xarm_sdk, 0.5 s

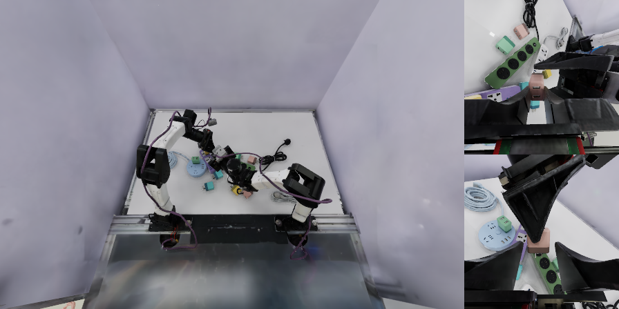R 307 74 158, 80 58 -15, 59 -75 31, 63. L 324 92 167, -10 -86 -50, -70 -29 65, 26. Camera -167 11 944, 52 -1 -86, -1 -100 0
right.set_servo_cartesian([307.2, 74.5, 158.4, 115.1, -69.9, 101.9])
right.set_gripper_position(622)
left.set_servo_cartesian([323.7, 91.9, 167.3, 127.6, -35.2, -30.8])
left.set_gripper_position(261)

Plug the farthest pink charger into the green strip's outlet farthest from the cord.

right.set_servo_cartesian([281.2, 50.7, 161.5, 117.8, -69.7, 99.7])
right.set_gripper_position(625)
left.set_servo_cartesian([330.8, 86.5, 159.1, 136.8, -38.5, -44.4])
left.set_gripper_position(0)
